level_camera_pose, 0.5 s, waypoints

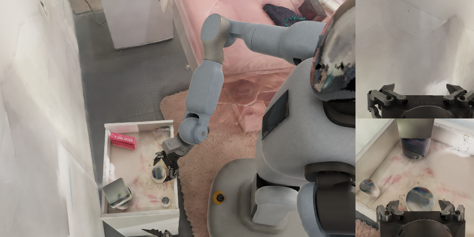R -76 1180 369, -44 86 -26, -51 -1 86, 82. L -117 825 58, -88 29 38, 40 -1 92, 103. Camera 1224, 0 88 47, 100 0 0
R481795342456586474449499586082 L471706265412529538540499592103

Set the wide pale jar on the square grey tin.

R480797342456586475449499586047
